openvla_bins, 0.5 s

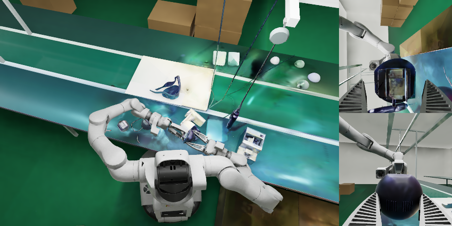R 136 158 1240, -90 -42 11, 43 -79 44, 78. L 93 137 1241, 89 46 -3, -18 40 90, 113. Camera 1368, -1 -49 -87

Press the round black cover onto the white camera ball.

128 128 128 128 128 128 149 109 118 128 128 128 128 255
